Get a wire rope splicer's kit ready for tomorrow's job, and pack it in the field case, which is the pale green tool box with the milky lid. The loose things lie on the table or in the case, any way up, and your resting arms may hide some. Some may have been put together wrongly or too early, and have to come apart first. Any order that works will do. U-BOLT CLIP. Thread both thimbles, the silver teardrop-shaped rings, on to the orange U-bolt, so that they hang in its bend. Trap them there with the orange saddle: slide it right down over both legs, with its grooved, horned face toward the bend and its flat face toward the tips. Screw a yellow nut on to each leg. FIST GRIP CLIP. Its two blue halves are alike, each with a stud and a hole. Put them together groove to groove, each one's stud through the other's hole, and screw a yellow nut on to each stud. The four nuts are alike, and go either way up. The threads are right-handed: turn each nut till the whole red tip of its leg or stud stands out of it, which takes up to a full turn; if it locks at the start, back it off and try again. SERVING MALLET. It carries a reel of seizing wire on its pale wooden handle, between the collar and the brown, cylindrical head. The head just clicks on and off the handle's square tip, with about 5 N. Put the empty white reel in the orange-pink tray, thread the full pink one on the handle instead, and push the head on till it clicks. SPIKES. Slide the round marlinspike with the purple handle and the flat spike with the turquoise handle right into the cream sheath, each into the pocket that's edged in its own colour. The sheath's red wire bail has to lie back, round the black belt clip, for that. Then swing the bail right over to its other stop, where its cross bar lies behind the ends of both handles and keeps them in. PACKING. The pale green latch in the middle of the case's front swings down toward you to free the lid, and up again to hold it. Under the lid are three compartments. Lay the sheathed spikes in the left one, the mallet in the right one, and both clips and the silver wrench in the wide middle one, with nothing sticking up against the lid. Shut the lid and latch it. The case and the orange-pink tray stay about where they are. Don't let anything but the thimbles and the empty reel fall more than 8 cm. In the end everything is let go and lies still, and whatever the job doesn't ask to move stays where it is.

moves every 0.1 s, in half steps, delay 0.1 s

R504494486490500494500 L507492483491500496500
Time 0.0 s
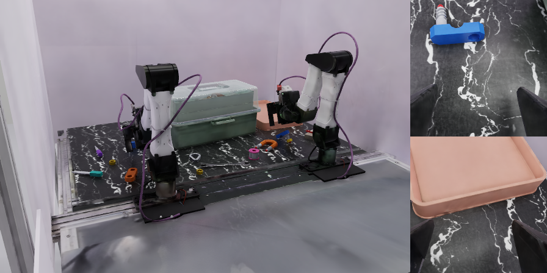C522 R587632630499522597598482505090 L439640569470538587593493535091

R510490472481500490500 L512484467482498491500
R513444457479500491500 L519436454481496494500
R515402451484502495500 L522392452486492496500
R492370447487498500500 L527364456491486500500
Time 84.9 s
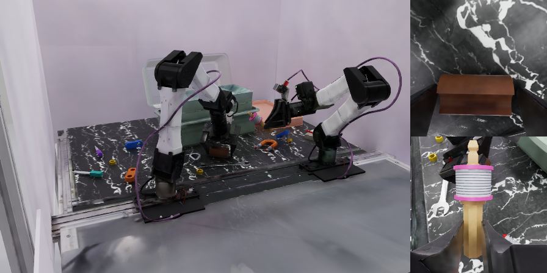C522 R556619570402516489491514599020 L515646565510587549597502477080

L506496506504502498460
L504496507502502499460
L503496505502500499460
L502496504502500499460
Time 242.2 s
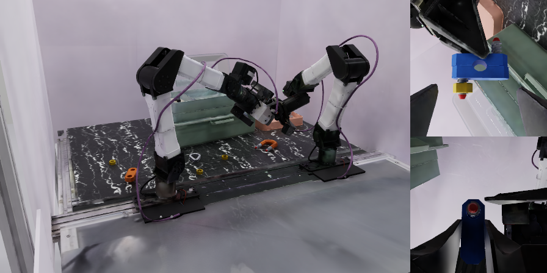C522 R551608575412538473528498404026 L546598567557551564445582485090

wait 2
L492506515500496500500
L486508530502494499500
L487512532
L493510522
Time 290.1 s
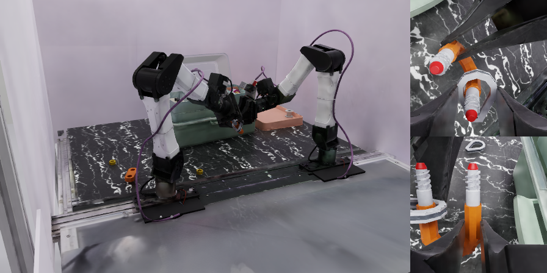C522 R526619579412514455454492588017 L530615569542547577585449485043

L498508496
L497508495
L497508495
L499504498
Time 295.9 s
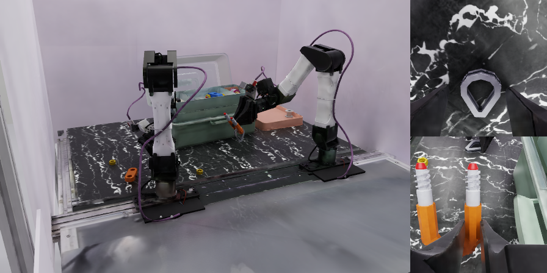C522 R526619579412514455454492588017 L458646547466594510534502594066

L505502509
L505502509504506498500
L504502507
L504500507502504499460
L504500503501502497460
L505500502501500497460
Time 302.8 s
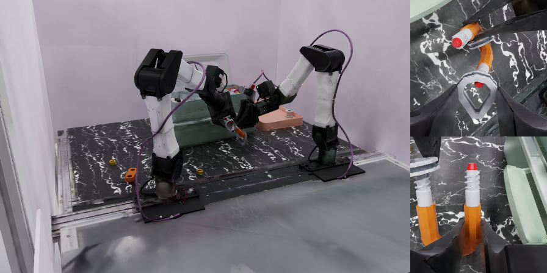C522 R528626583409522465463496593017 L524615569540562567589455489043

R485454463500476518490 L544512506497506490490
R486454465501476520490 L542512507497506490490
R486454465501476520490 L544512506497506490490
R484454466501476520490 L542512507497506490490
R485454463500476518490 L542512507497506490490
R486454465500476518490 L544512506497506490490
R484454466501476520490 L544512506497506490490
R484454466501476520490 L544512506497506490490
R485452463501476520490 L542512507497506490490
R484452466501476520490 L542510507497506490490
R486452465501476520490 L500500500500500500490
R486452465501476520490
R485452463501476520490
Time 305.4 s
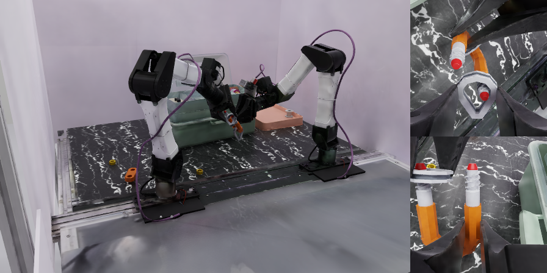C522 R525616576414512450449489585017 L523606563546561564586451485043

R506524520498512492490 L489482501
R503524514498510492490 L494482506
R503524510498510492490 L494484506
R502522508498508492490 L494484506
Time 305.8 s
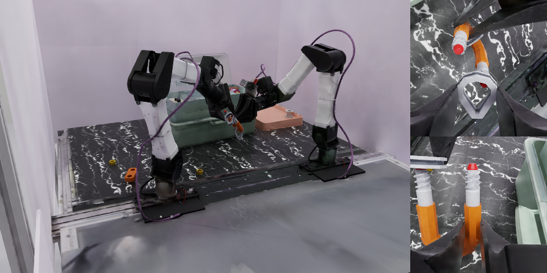C522 R525617577413513452451490587017 L523606562546562564586451485043

R502520504499506494490 L493484508
R502516499497502495490 L496482509
R502512499 L497482511
R503506496 L498484510
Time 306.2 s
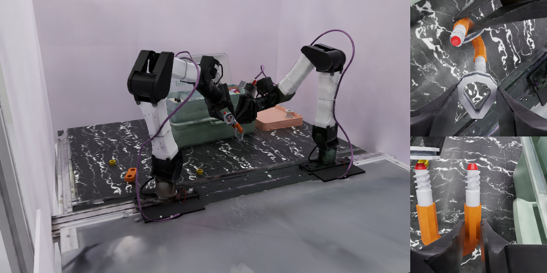C522 R525619578412515455453492588017 L522605562545562564586451486043

L499490507
L499498503
hold
hold
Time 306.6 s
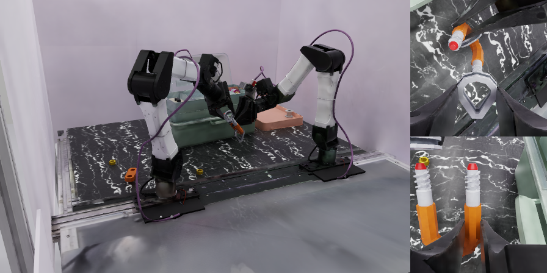C522 R525620578412515455453493588017 L522604563545562564586451486043

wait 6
L510518506496500500490
L522536511493500499490
L525548509491500500490
L526558507492500502490
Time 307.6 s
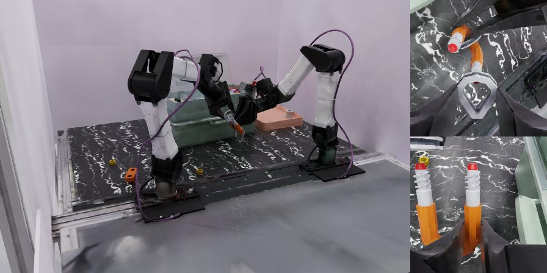C522 R525620578412515454453492588017 L523605565545562565586451486043

L525554505492500502490
L525552505
L525556509494498501490
L524560510494496501490
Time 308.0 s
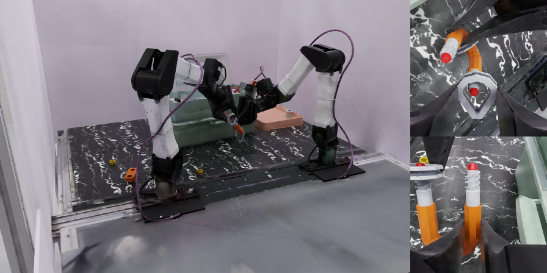C522 R525620578412515454453493588017 L526609566547562563586451485043

L525564509494496501490
L525564509494496501490
L522562507492496502490
L519560501492498502490
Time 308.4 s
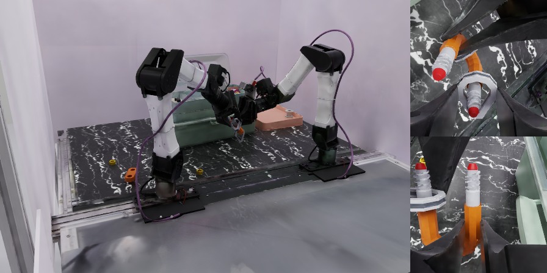C522 R526619578412515454453493588017 L530615568547562563586451485043

L506532506496496500490
L496506509499496498490
L492500506
hold
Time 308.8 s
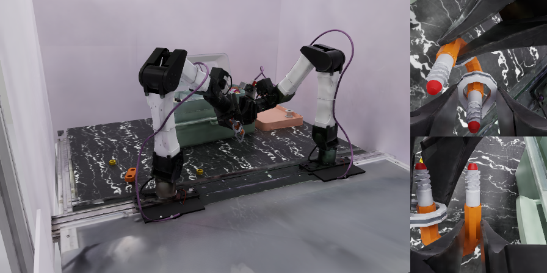C522 R526619578412515454453493588017 L531617569547562563586451485043

L496502502
L496502502
L496502502
L498502501
L498502501
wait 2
L501500502
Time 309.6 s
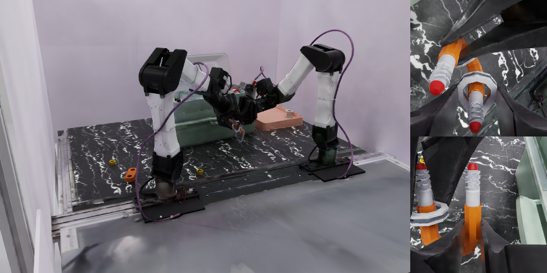C522 R526619578412515454453493588017 L530617569546562563586450486043

L500500504500502500490
L500498504
L499496507
L500494509503502501514
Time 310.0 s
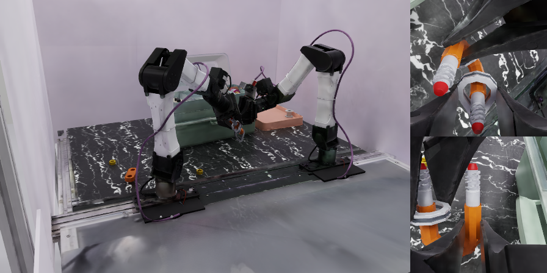C522 R526619578412515454453492588017 L530616570546562564586450487043

L500494509503502501510
L504502500500504500509
L507508492
L489496474496504502500
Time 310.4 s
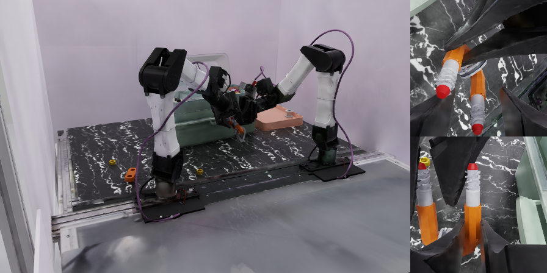C522 R526619578412515454453492588017 L530615570546561565586450487052

L469484458496502505500
L458472443496504505500
L454470431494504506500
L450490423487508509500
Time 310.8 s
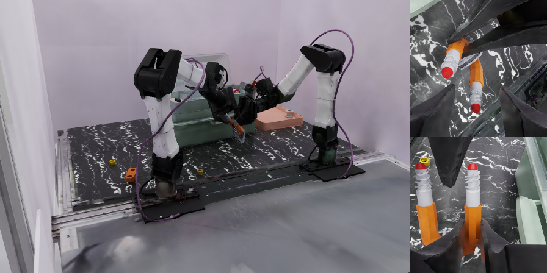C522 R526619578412515454453492588017 L526609568546559567585449487052

L447512417481512515500
L427538410473514521500
L412552402469516528500
R499502498502504499490 L389564394465516532500
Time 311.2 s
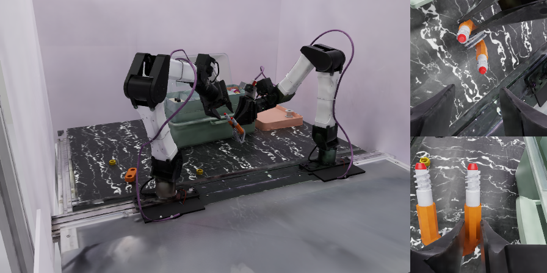C522 R526619578412515454453492588017 L515603559543562565587452488052

R497504499503506501490 L374572386460518535500
R487498489506510503490 L369574386460520535500
R475488484512514505490 L374574386458522536500
R456488451513518507490 L375572385458524536500
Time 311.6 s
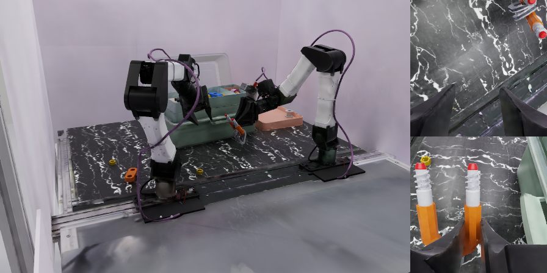C522 R526621576411515456455492589017 L494608549531575558594465495052

R440490421514518509490 L375568385457526534500
R412500406512518505490 L366566388457524534500
R390502413513518502490 L363564392454524533500
R366494440514518501490 L368558396455524531500
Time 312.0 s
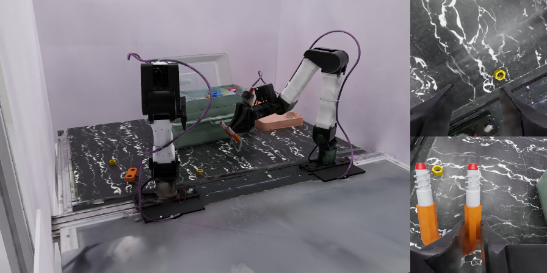C522 R518622557412518455453488587017 L470615537515587546598482500052

R354496460513520500490 L370556399456522528500
R336484485515518503490 L370550404458518527500
R329474493516516505490 L371546406461516525500
R327476499514514506490 L398552418464514517500
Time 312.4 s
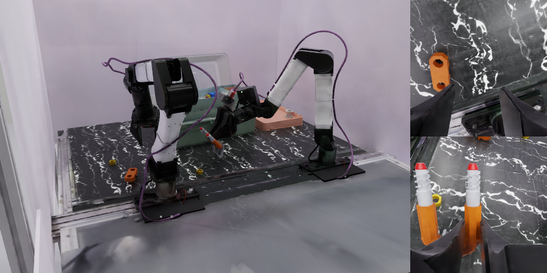C522 R500622548413521456453484587017 L450621527503594533600495504052

R329480498513512507490 L422558430467514511500
R351490497512512505490 L465556455477516503500
R374496497510510506490 L494556472483516498500
R410498498507508505490 L510540481488514495500
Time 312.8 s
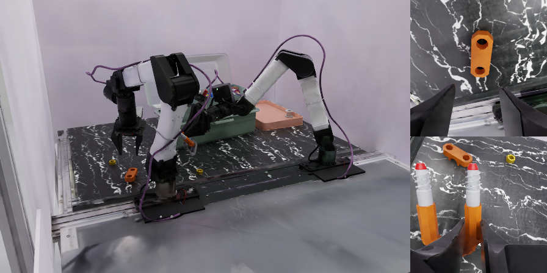C522 R475619546412521459454479586017 L436627519495597522600504503052

R432496500507508505490 L515528485490512494500
R454494502506508506490 L515522485489510492500
R465490503506506506490 L517520484489508492500
R471490502505506509490 L520520483488508490500
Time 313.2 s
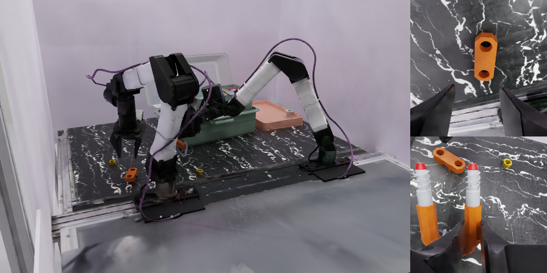C522 R470620545411523460455479587017 L436628520494597522600506501052

R471488502505506509490 L520520483490506490500
R471488502505506509490 L520518483490506490500
R471488502505506509490 L516512487492504493500
R476488501505504509490 L513506491494504494500
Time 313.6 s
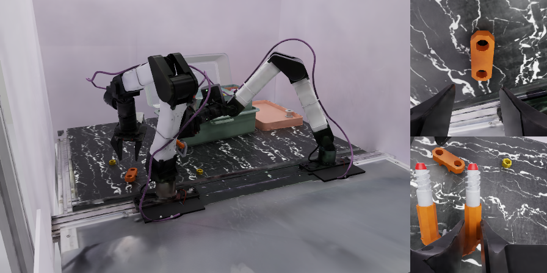C522 R469621545411523460456478587017 L437631518497598519600503499052

R483486502504502507490 L508502494
R490486503504502507490 L505500497
R493486504501502506490
R496490502
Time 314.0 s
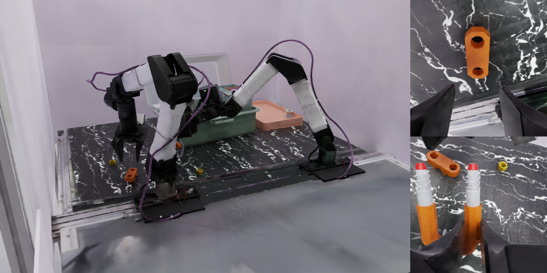C522 R467620546410521462458475587017 L438631517499598517600501498052

R499496498
hold
hold
hold
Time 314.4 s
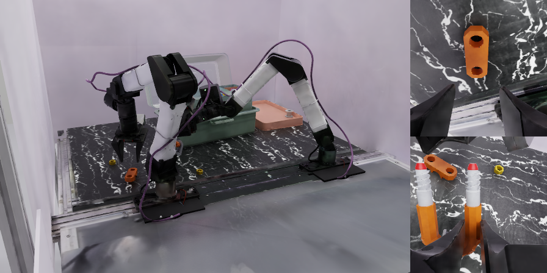C522 R466619546410520462458475587017 L438631517499599517600501498052

hold
L493516513506498503500
L487534523509498504500
L488552524509500504500
L489560526508500502500
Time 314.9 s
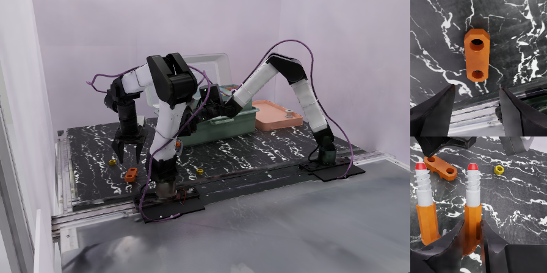C522 R466619546410520462458475587017 L438635518499598517600501498052

L493558524508500502500
L493552522508500502500
L498540517508498502500
L499530514505498502500
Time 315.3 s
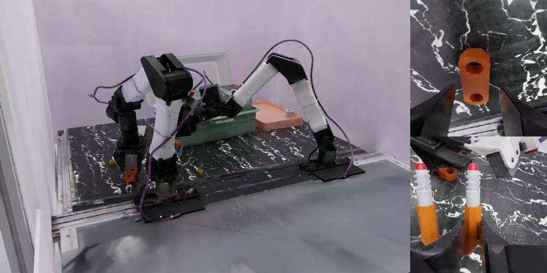C522 R466619546410520462458475587017 L438644518500599516600501496052

L496516509505496502500
L494508506504494500500
L495504503503494501500
L496504502503494501500
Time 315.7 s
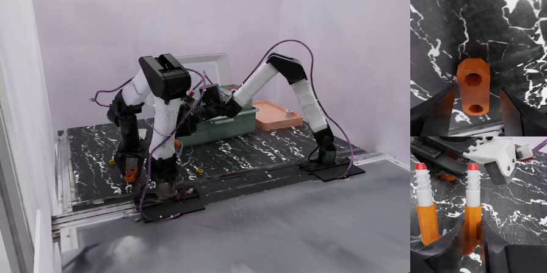C522 R466619546410520462458475587017 L438645519500599517600501496052

L497504504503496501500
L497502504503496501500
L497502504
L497502504503496501500
L498502501503496501460
L498502501503496501460
L498502501502498499461
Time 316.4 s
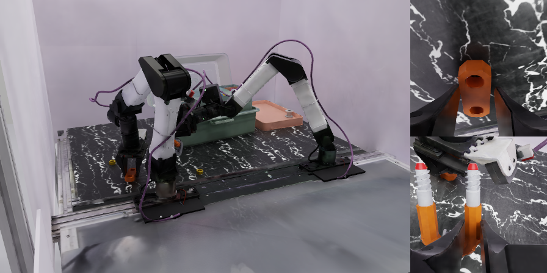C522 R466619546410520462458475587017 L438646519499598518600501497030

L498500501502498499472
L498500501502498499472
L498500501502498499472
hold
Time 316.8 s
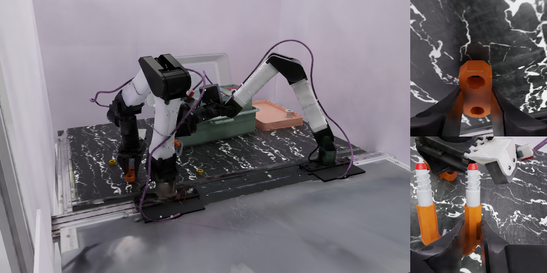C522 R466619546410520462458475587017 L438646519499598518600501498030

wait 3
L506466499503500496490
L513430500503498494490
L529394507512488480490
L542370519522480468490
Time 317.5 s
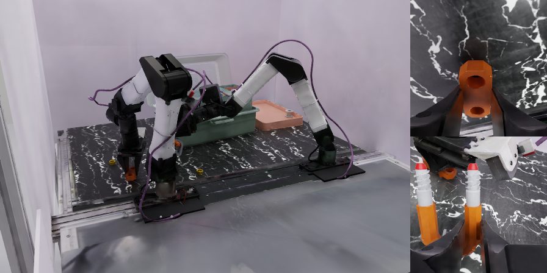C522 R466619546410520462458475587017 L439640519501598520600499499030

L559366525529472453490
L576372528531472443490
L583382533532472436490
L583388537533474435490
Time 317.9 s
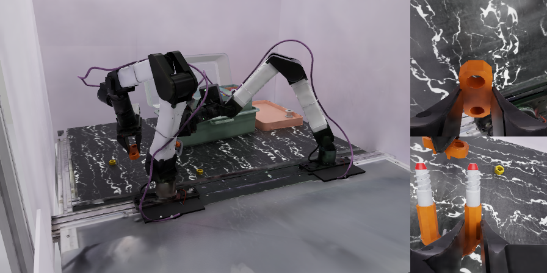C522 R466619546410520462458475587017 L443622524515592536597479513030

L579396537536474436490
L575402539536474436490
L573418540532478440490
L573432543528482447490
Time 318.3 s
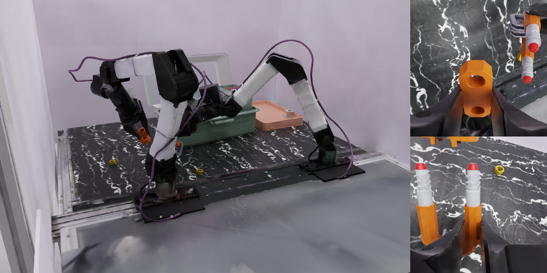C522 R466619546410520462458475587017 L450610529531579553585452520030

L560456536519488463490
L549478528512494476490
L536488517508500485490
L524490512506502490490
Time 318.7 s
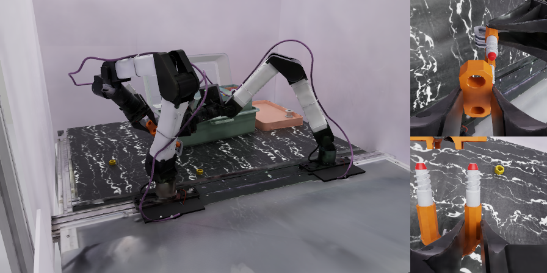C522 R466619546410520462458475587017 L457608533539571559576439523030

L514488509506502494490
L513488507507502496490
L513488507507502496490
L512488505507504496490
